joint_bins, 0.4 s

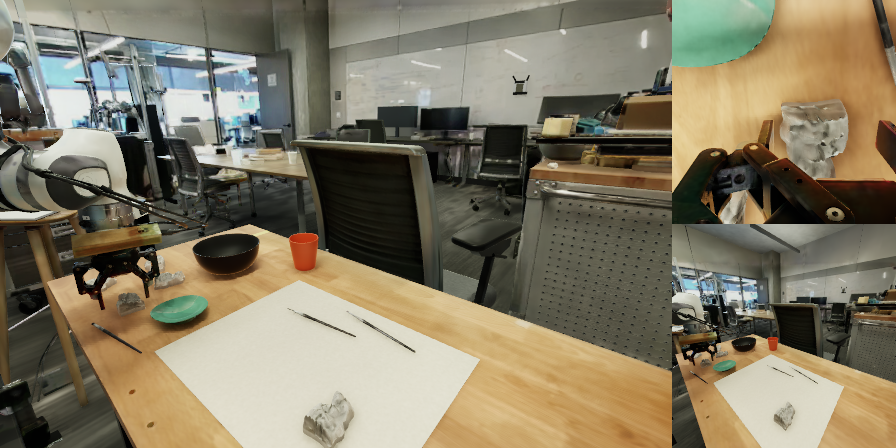R joints 28 21 6 -139 -3 160 -41, 396 280 25, -2 1 -100, -98 21 2, 72. Camera 240 -468 387, 70 64 -31, 67 -74 -2

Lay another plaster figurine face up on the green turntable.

129 131 127 129 128 130 128 220
